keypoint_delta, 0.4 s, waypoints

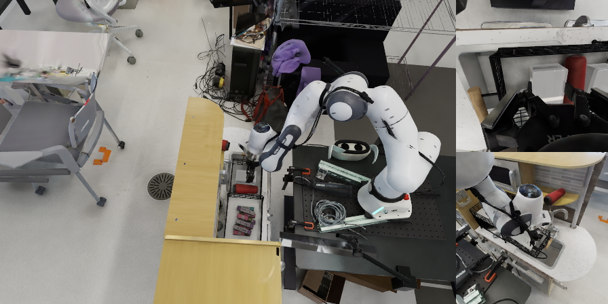R 103 1394 690, -11 98 -19, -9 -20 -98, 63. Camera 1469, 0 86 51, 100 0 0

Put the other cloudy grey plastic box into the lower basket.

R499506500496492467504510545
